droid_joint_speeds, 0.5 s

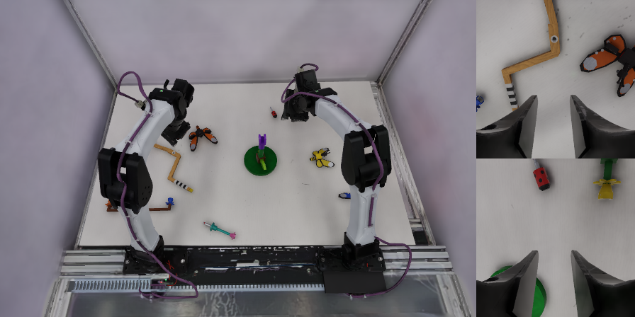R joints 15 122 100 -33 -3 22, 496 -147 94, 53 21 -82, -2 -97 -26, 36. L joints -15 108 96 -69 -26 -67, 378 253 144, 24 39 -89, 82 -58 -3, 34. Camera -150 17 968, 48 2 -88, -1 -100 -3

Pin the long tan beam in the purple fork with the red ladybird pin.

[0.06, 0.10, -0.04, 0.31, 0.03, -0.37, 0.57, 0.30, 0.33, 0.18, 0.04, 0.11, -0.04, 0.62]
